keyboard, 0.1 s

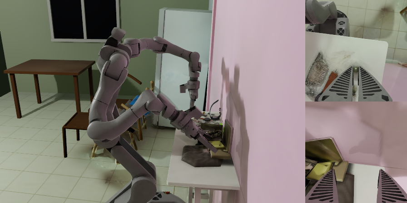R 290 679 1258, 77 63 4, 3 2 -100, 119. L 282 794 1956, -1 100 0, 2 0 100, 14. Base. Camera 821, 0 34 94, 100 0 0

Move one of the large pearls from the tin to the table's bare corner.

L> x5
